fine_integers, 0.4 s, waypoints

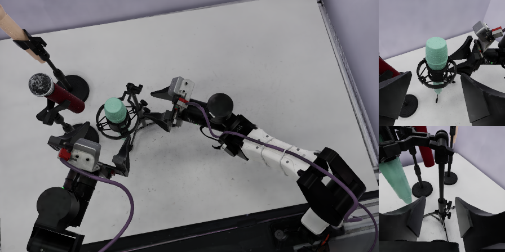R 375 53 233, 48 87 0, 87 -48 0, 55. L 278 153 363, 87 -48 -2, -49 -87 -3, 87. Camera 13 27 1137, 30 -6 -95, -20 -98 0
37471,5262,23320,-15703,-9227,-15710,5510,27795,15264,36324,19649,-5375,19339,8736

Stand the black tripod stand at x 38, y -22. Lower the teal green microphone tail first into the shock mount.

done
